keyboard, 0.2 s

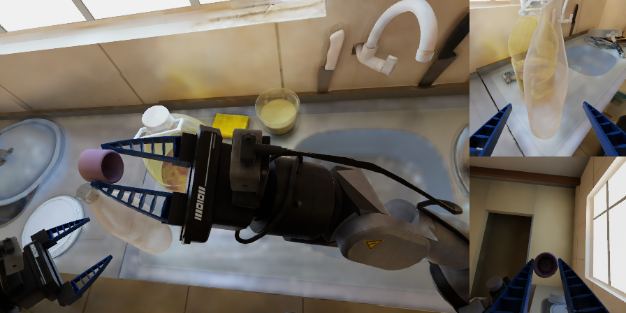R -175 223 126, -87 -50 4, 12 -12 99, 35. L -393 502 124, 70 32 64, 68 -2 -74, 100. Camera 706, -19 86 48, 98 21 0

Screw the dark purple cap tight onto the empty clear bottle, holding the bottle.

R> x35 L> d18 r58 w21 e4 l4
